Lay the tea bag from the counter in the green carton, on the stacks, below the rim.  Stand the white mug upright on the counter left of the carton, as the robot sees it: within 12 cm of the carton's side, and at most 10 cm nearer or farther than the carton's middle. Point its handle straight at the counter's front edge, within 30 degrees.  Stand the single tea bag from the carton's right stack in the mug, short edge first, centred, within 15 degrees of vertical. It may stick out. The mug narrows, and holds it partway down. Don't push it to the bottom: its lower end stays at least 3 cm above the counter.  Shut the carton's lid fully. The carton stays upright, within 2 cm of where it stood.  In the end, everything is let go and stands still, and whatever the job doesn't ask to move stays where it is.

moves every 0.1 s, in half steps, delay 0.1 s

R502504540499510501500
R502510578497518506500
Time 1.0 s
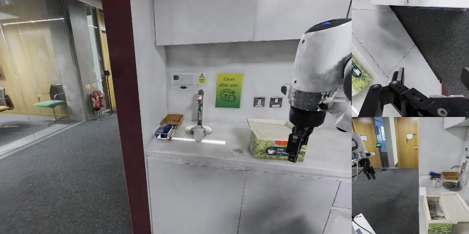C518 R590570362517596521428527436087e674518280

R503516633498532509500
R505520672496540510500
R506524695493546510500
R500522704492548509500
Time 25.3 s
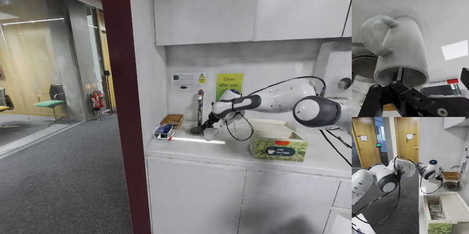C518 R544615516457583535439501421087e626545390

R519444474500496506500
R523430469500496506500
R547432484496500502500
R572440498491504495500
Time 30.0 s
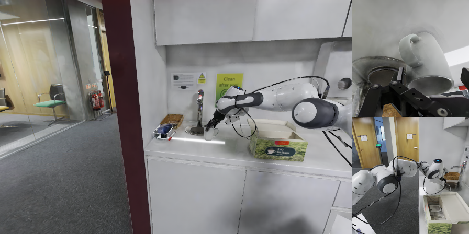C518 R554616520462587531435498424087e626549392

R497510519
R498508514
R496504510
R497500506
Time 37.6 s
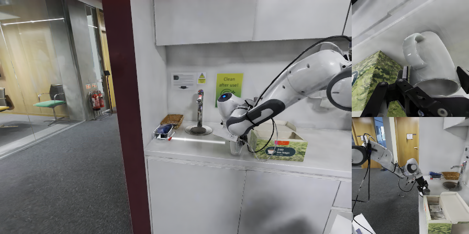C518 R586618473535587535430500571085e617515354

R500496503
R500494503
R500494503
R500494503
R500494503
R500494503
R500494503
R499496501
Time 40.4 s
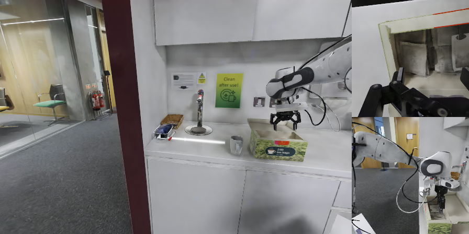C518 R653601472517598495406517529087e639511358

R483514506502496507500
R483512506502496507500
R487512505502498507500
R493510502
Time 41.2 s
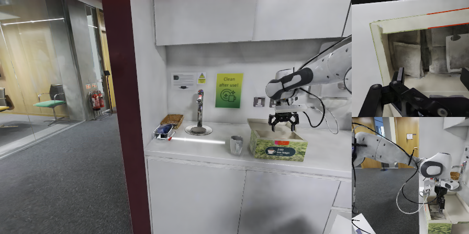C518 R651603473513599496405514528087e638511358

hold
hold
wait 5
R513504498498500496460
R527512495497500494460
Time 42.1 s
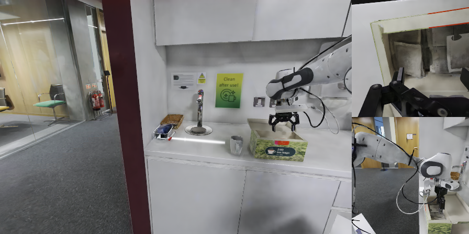C518 R651603473513599496405514528083e639511358

R548522492497500489460
R563530490495498485460
R575534490495498482460
R577536490495498479460
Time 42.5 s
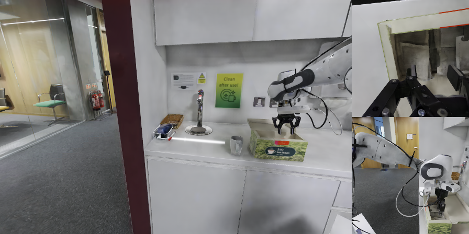C518 R657606471516599494406517528043e639511359

R568536491496498480460
R556536495496498483466
R539536495497498486476
R528536499498498487486
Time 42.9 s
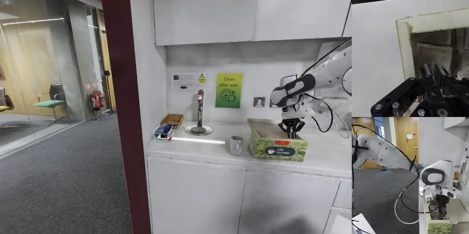C518 R664611470520598493407522528003e639512360

R521534500498498490500
R517534502500498492500
R517528502500498492500
R516522501500498492500
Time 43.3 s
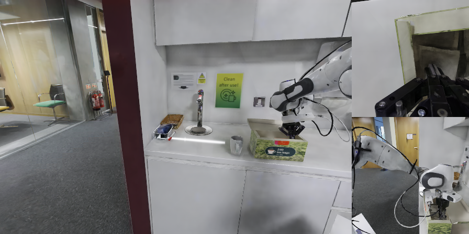C518 R665616470522597492407523528000e639513361

R516514501500498492500
R514514499498498493500
R514514499498498493500
R514514499498498493500
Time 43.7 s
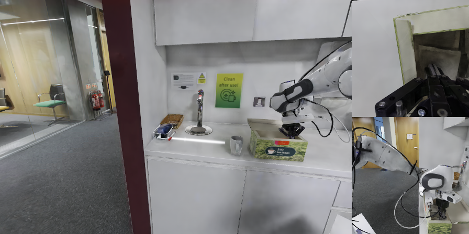C518 R665616470522597493407523527000e639513362

R510514501498500493500
R507514501498500493500
R499512501498500493500
R492510503498500493500
R485508505498500493500
R476508505500500494500
R468506508500500494500
R462504509
R457504509
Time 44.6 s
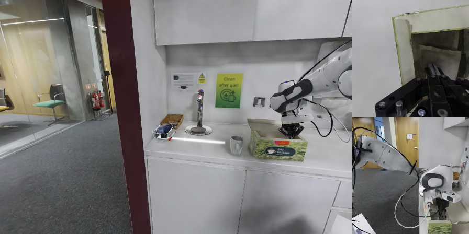C518 R664616471523597493406524526000e638513362

R455504508500504494500
R456504506498504496500
R458504505497504494500
R458504505497504494500
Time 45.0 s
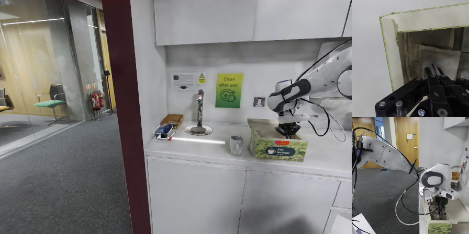C518 R660615472523597495406523526000e638513362

R459504503496504496500
R463506502496504496500
R472506501496506496500
R479506500494506495500
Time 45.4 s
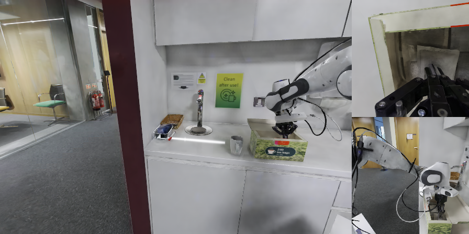C518 R656615473523597495406523525000e637513362

R486504498494506495500
R490486496499506499500
R493470493502506504500
R490460488511506518500
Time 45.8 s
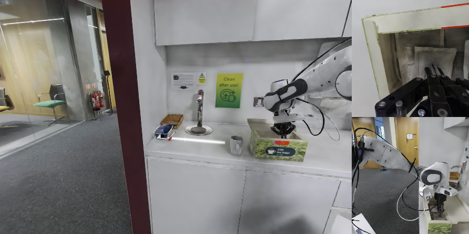C518 R654615473523597495406523525000e637513361

R488454481518504530500
R491460478515504528500
R496470475509502519500
R493480478505500513500
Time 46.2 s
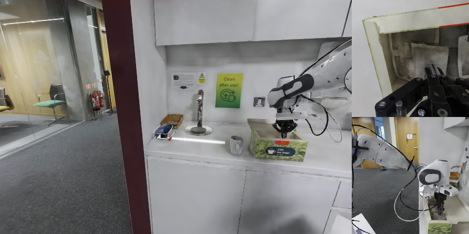C518 R654610472513599501405512529000e639511358

R488490484502500507500
R488496489
R488496492
R490496493
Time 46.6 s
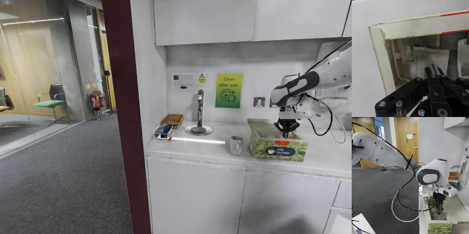C518 R654610471511599502405510529000e641510355

R493494496
R496494496
R497496497
hold
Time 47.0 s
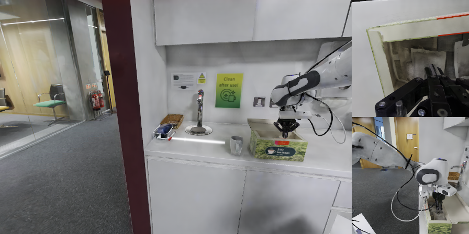C518 R653609471509600502405508529000e641509354

hold
hold
hold
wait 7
R503502500511498500540
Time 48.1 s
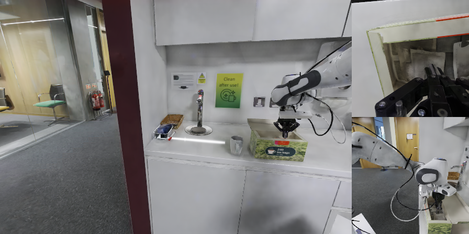C518 R653609470509600502405508529000e641509353

R503504497524496500540
R502508489538494500540
R503506473547492499540
R503502462552490499540
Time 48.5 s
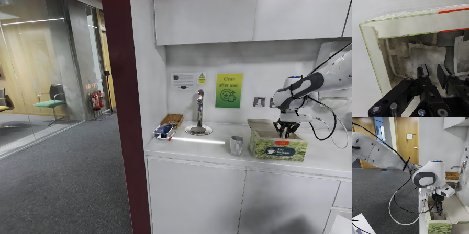C518 R654611473509598517404504527031e643507349

R498500455555490502540
R494506456541494502532
R493512461524496503522
R493516472511498502513
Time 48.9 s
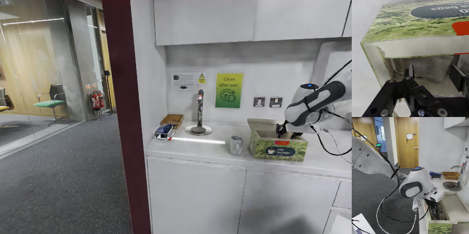C518 R654613469508592539403498524069e648504341

R497518486506500500500
R500520494
R501522499
R503522503
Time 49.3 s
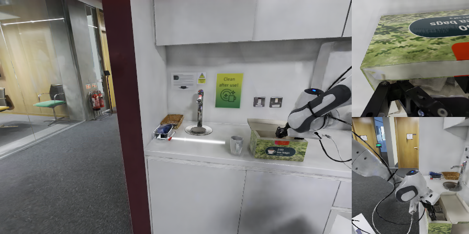C518 R653616467506591541403496523072e648504339

R504522504
R504518504
R503512506
R505508507
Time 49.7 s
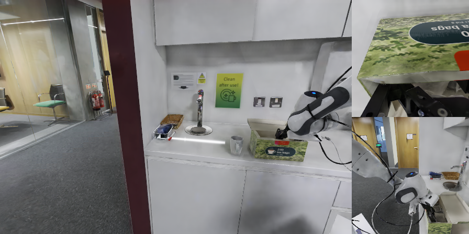C518 R653618467507591541403497523072e648504340

R505504507
R505504507
R505504507
R504504504
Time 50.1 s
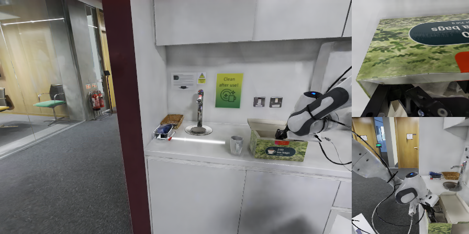C518 R653618467507591541403497523072e648504341

R504502504
R504500504
R503498503
R503498503
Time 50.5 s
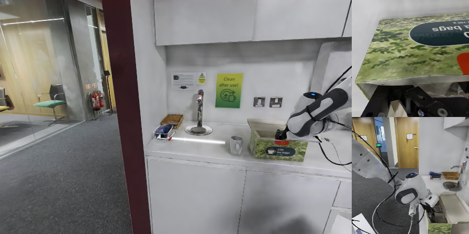C518 R653619467508591541403497524072e647504341

hold
hold
hold
hold
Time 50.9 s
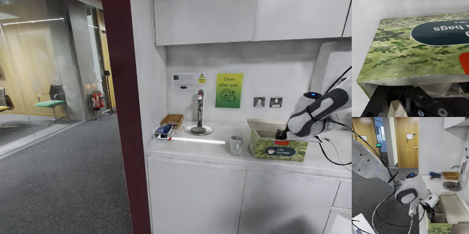C518 R653619467508591541403497524072e647504341

hold
hold
hold
hold
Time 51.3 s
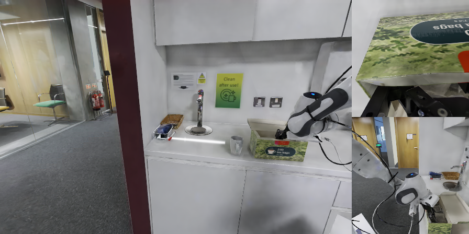C518 R653618468508591541403497524072e647504341

hold
R499500499500500500460
R499500499500500500460
R499500499500500500460
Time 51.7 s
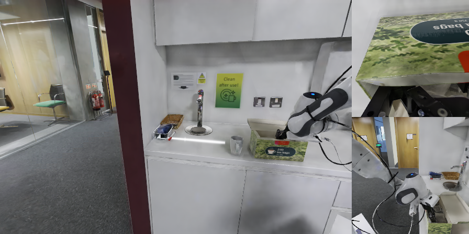C518 R653619468508591541403498524059e647504341

R499500499500500500460
R499502499500500500460
R499502499500500500460
R499502499500500500460
